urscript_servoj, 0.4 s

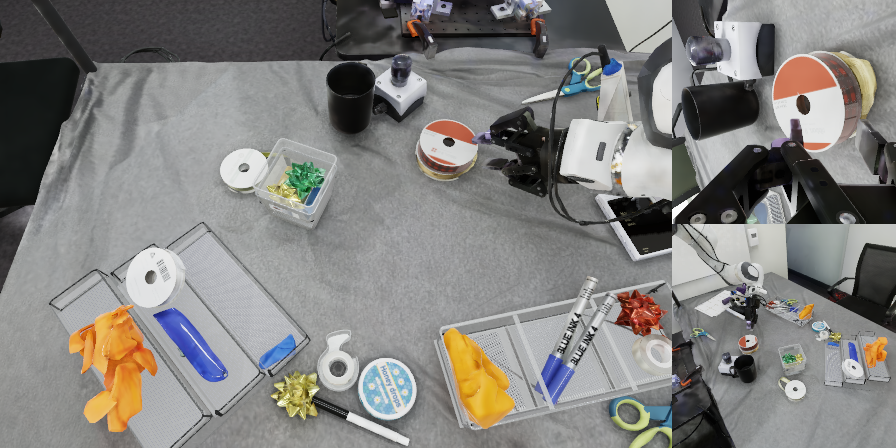R joints 10 45 -3 -97 -27 98 66, 493 -54 82, -55 -55 -63, 45 45 -77, 45. Camera 908 -279 634, -46 -2 -89, 0 100 -2
servoj([0.1789, 0.7889, -0.0481, -1.6853, -0.4639, 1.7029, 1.1510])
rq_move(125)

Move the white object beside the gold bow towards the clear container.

servoj([0.1687, 0.7145, -0.0984, -1.6686, -0.4906, 1.7718, 1.1658])
rq_move(11)
